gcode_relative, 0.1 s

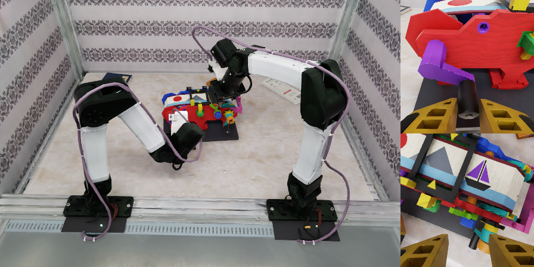R 326 -64 174, 44 23 -87, 46 -89 0, 34. L 274 70 65, 94 2 -34, 4 -100 4, 16. Camera -534 -14 820, 73 2 -69, 2 -100 0

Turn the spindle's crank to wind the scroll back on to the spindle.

T1 G91 G1 X0.0 Y0.0 Z0.0 A0.0 B0.0 C0.0 S34.4
T2 G91 G1 X0.6 Y-1.8 Z3.0 A0.2 B-0.3 C0.2 S10.5
